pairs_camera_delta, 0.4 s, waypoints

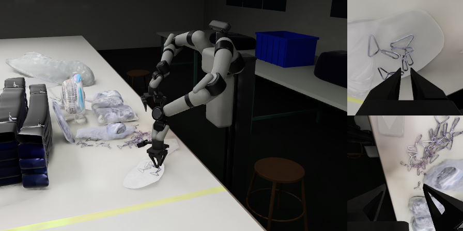R -115 -38 2083, 0 93 36, -95 11 -29, 89. L -72 234 1719, 1 94 35, 52 -30 80, 22. Camera 830, 0 -94 -34

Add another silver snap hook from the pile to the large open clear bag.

L: position x=-1 y=-7 z=-3 rotation rx=+0.1 ry=-0.1 rz=-0.1 grip=+1
